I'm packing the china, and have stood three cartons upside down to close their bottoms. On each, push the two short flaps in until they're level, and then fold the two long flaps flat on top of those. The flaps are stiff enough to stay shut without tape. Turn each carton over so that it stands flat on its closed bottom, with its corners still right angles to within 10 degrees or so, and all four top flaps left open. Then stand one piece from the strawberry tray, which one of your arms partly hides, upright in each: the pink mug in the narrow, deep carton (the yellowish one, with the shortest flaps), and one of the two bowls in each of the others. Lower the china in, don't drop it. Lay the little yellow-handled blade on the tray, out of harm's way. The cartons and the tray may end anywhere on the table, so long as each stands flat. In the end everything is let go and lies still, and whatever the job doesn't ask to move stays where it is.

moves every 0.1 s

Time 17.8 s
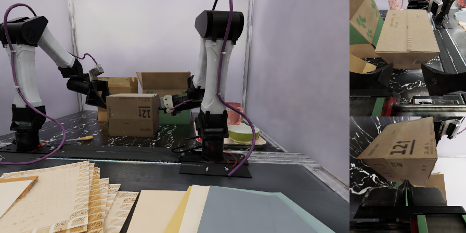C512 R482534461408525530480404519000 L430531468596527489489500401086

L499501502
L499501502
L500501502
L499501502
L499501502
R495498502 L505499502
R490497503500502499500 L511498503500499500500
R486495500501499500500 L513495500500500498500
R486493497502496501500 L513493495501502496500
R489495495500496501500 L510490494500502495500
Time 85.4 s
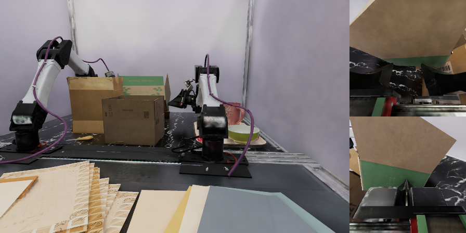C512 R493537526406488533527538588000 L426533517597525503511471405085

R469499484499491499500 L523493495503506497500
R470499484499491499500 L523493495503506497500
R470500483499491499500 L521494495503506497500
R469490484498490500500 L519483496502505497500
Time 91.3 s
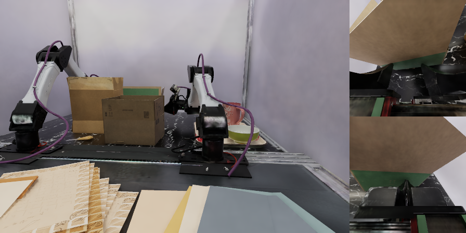C512 R482546528403498525525464590000 L418544529596525512499546411086

R501498509496499500500 L505497483496504500500
R510497511496503501500 L494498484495504501500
R519498512496505500500 L484498486493502501500
R528499515497507500500 L475499491492500502500
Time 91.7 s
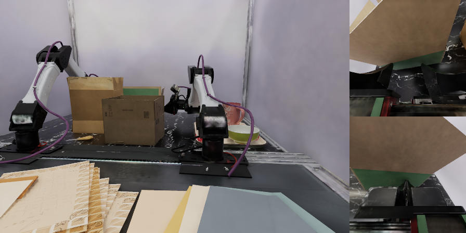C512 R482546528402498522521465591000 L418544527596526509496547412086

R531498505495508498500 L468495493489495503500
R535497494494509496500 L461490495487491505500
R538493482493510494500 L455482495486489508500
R540474477496510492500 L450475498487487511500
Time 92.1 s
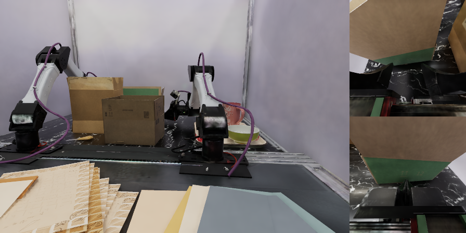C512 R482555519402505520519480596000 L413546523595530507497533405086

R539454479502509491500 L449468497488487512485
R537449478505509491500 L450464494488487513485
R534462485504508493500 L457464494491490511489
R529474480501508493500 L457461493492490511487
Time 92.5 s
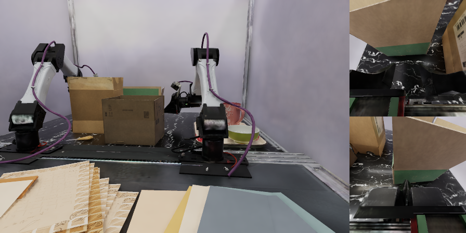C512 R485544509403510520517479596000 L404541522592538510502520402070

R527480477498507493500 L457461490492489511488
R527481480498508493500 L460466490493490511492
R523471482500507492500 L458463488494490511489
R519468482501507491500 L458460487494490512489
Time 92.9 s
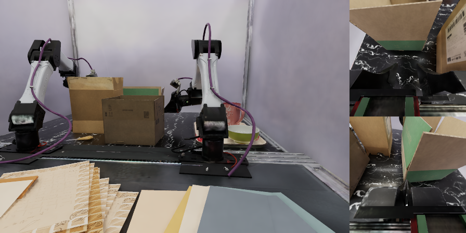C512 R485542499403515518515485598000 L397537519589545511507511401054

R513471476498506490500 L456459481493489513482
R507472473497506489500 L454458477492487514489
R497472474496504488500 L455457471491487516478
R492473475495504488500 L457457468491486517485
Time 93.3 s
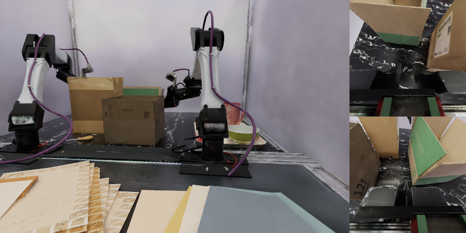C512 R480535489404523514512489599000 L390530513583554513514502401031

R495476482495504488500 L461462470492487516490
R495475486496504488500 L463464468492487515484
R494472490497504488500 L464468466492486515484
R491465493499504488500 L464470463491485516488
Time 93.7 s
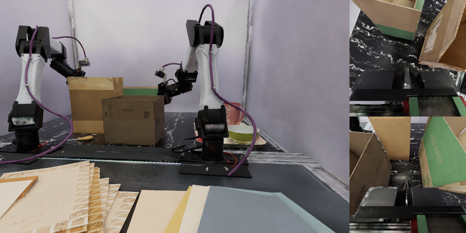C512 R472533480406533505505499600000 L384522506575564516522497403010

R487457494501503488500 L466471460491485517489
R487455495501503488500 L468472458491484517490
R487455495500504489500 L469474457491483517500
R499465501500506491500 L472481467493486513500
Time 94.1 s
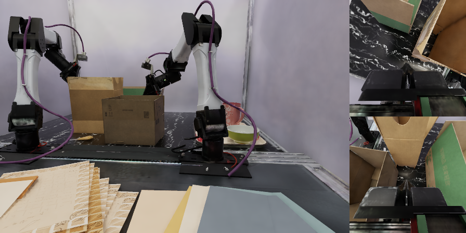C512 R460525474409541497498501600000 L380515496565573518532494406000

R499467499500506491500 L474482467494485513500
R497464499500506491500 L475484466494484514500
R489458497501504491500 L476483460493482516500
R494463500502505493500 L478482469496485514500
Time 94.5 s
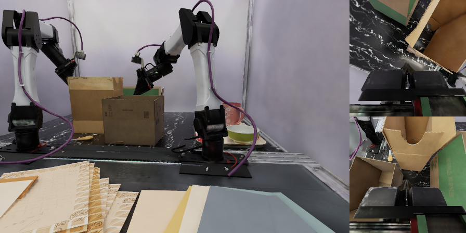C512 R452518468412546492493504600000 L377512488557580520543492410000

R494468501501505493500 L483481469497486513500
R497474503500506493500 L488485469496486513500
R493471505501506493500 L492488467495486513500
R492473505502505494500 L493486470496487512500
